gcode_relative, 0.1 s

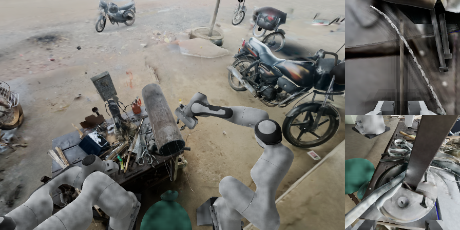R 516 -16 165, -43 50 -75, 77 64 0, 45. L 160 492 17, -2 2 -100, 47 -88 -3, 13. Camera -109 10 1072, 62 3 -78, 5 -100 0

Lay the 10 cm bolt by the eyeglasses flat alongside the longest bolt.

T1 G91 G1 X0.0 Y0.0 Z0.0 A0.0 B0.0 C0.0 S46.5
T2 G91 G1 X0.0 Y0.0 Z0.0 A0.0 B0.0 C0.0 S13.5
